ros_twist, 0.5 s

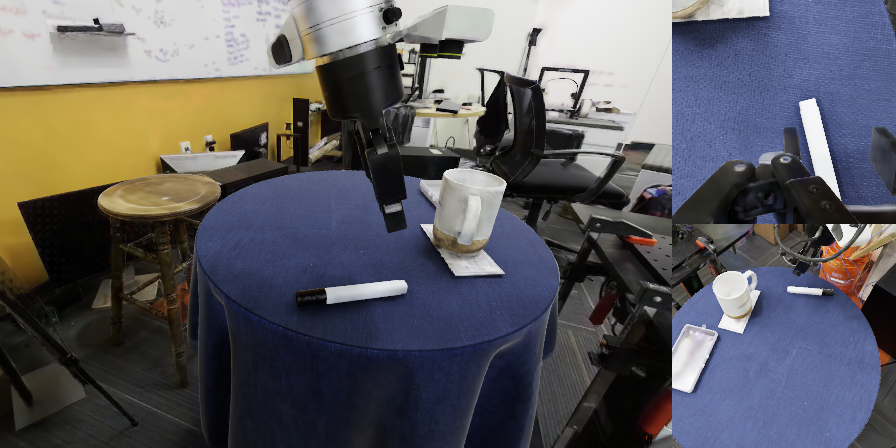R 514 168 117, -31 -12 -94, -35 94 -1, 46. Camera 467 510 269, 28 -85 -45, -94 -33 5

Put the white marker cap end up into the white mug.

twist: {linear: {x: 0.035, y: 0.050, z: -0.106}, angular: {x: -0.01, y: 0.10, z: 0.24}}
gripper: {position: 0.046}
